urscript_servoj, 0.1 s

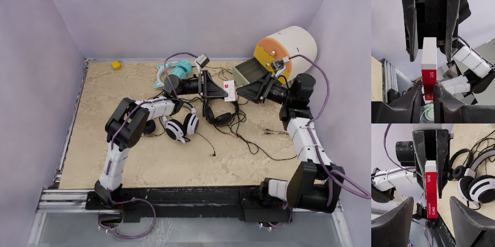R joints -9 71 50 14 -68 54, 323 -185 305, 53 85 -6, 38 -30 -87, 46. L joints -36 126 85 72 57 -90, 323 -133 288, -11 -95 28, -39 30 87, 14. Camera -161 15 954, 48 0 -88, -1 -100 0
servoj([-0.1657, 1.2475, 0.8771, 0.2458, -1.1796, 0.9469]) # right
rq_move(124) # right
servoj([-0.6350, 2.2040, 1.4761, 1.2534, 0.9879, -1.5756]) # left
rq_move(216) # left

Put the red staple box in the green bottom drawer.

servoj([-0.1657, 1.2475, 0.8801, 0.2395, -1.1796, 0.9469]) # right
rq_move(123) # right
servoj([-0.6343, 2.2046, 1.4825, 1.2467, 0.9862, -1.5775]) # left
rq_move(255) # left
